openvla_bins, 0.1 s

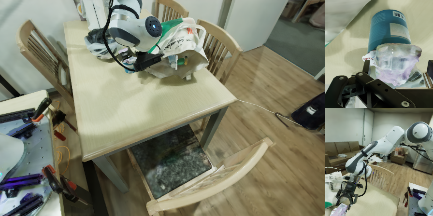R -177 -273 845, -44 1 90, -79 48 -39, 85. Camera 590, 0 -63 -78

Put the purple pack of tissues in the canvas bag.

128 128 128 128 128 128 128
